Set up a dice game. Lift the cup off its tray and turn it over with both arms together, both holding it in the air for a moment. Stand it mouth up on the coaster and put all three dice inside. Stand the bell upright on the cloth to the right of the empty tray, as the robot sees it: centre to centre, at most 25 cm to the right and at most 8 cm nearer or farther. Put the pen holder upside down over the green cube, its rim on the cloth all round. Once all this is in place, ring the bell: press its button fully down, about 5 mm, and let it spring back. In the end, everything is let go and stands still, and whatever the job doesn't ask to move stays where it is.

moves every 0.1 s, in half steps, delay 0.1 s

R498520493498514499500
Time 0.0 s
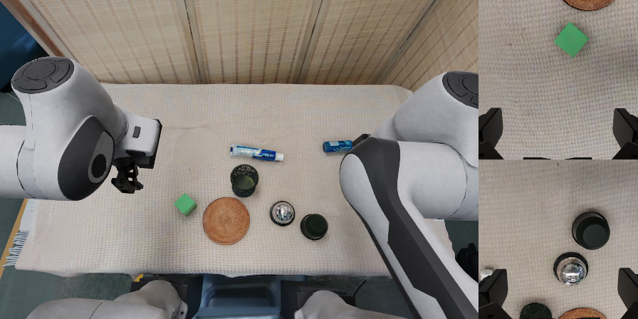C568 R564645294498600499495499400085e559559177 L440645302500600500493500400085e433559184

R495540486497528497500
R492564477495542497500
R489582470495550495500
R488592468495556495500
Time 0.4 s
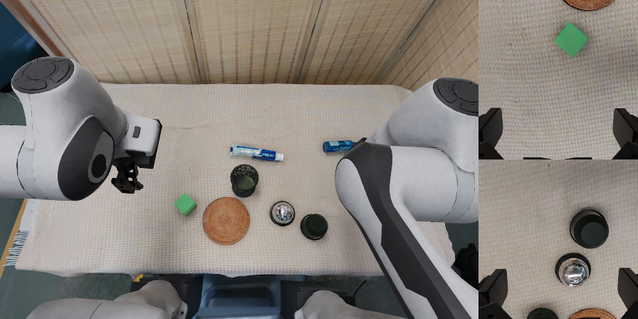C568 R563651292499600497479497402085e558559178 L440645302500600500493500400085e433559184

R490594468495558495500
R490594468495558495500
R490592468495558495500
R490592468495560495500
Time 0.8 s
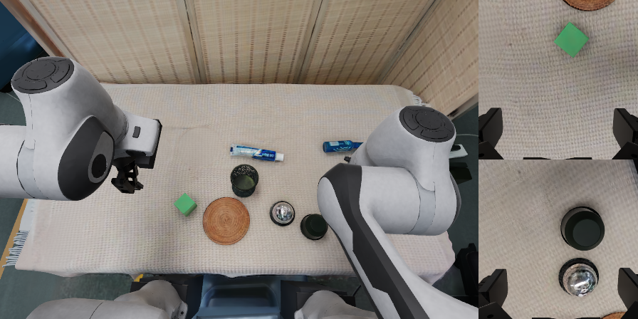C568 R561663288501600494453496412085e554558179 L440645302500600500493500400085e433559184

R492592469495560495500
R492592469495560497500
R492592469495560497500
R492592469493558496500
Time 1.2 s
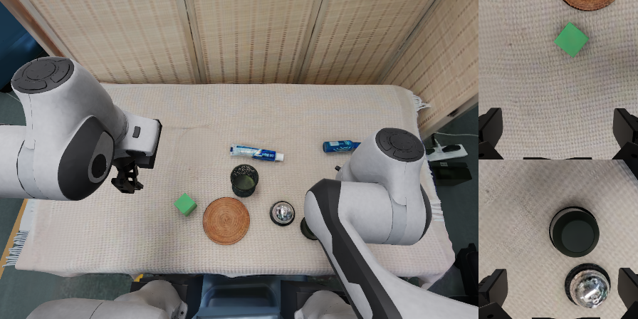C568 R559675283502600492429495429085e552557183 L440645302500600500493500400085e433559184

R491586471493554494500
R494568478495542497500
R495560480497536497500
R496552484496534499500
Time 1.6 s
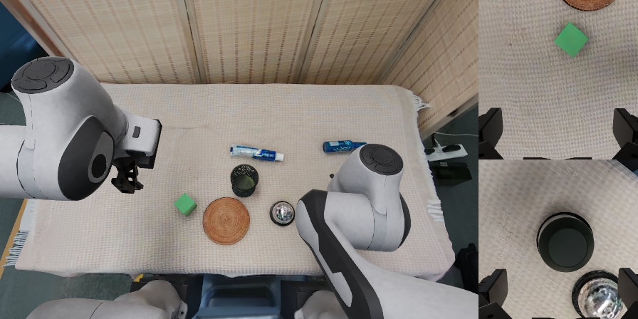C568 R558685280502599489414496449085e550555190 L440645302500600500493500400085e433559184

R496546484497530497500
R498542485496526499500
R497538487498522499500
R499532489498518499500
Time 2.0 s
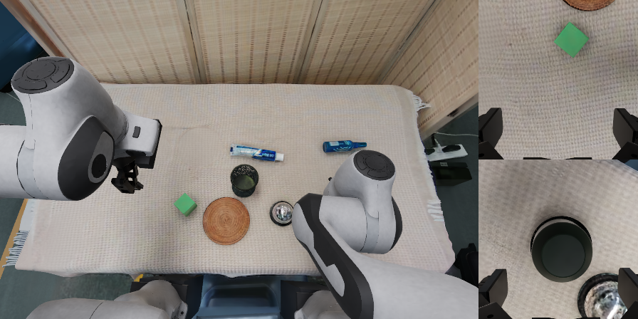C568 R557690278501599487409496459085e550554194 L440645302500600500493500400085e433559184

R499530489498516499500
R499528489498516499500
R497530489498516499500
R499528489498514499500
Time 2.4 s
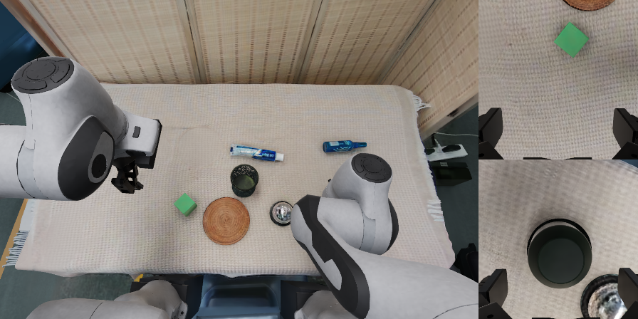C568 R557692278501599487407496464085e550553196 L440645302500600500493500400085e433559184

R498524491498510499500
R500518492500508500500
R500514494500506500500e489500511
R502512494
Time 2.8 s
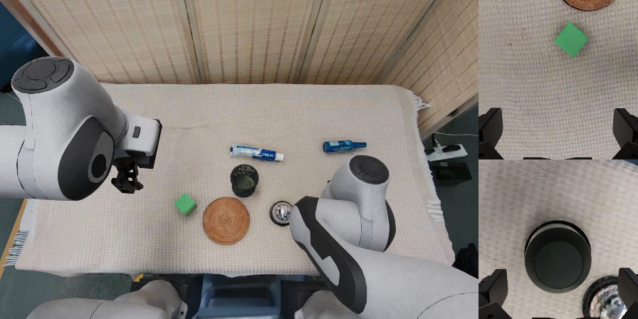C568 R557694277501599486406496467085e550553198 L440645302500600500493500400085e433559184

R502512494
R503510495
R501506496
R501504498
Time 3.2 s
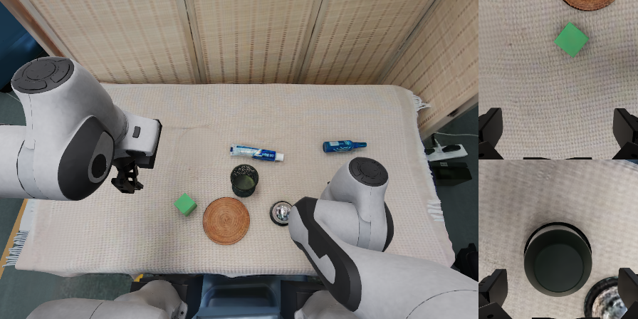C568 R557695276501599486405496469085e549553199 L440645302500600500493500400085e433559184

hold
hold
hold
R500516500
R502534501
